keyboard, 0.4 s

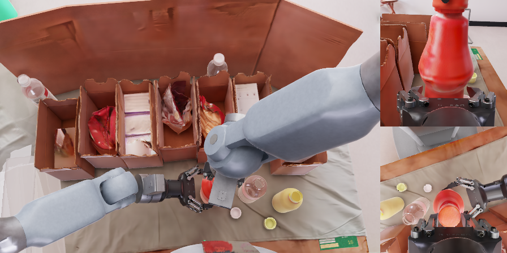R 76 882 145, 0 100 -1, -97 0 26, 43. L 76 1042 148, 87 50 7, 7 1 -100, 86. Camera 1172, 0 95 31, 100 0 0

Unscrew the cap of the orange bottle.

R> r4 q16 x43 L> x41
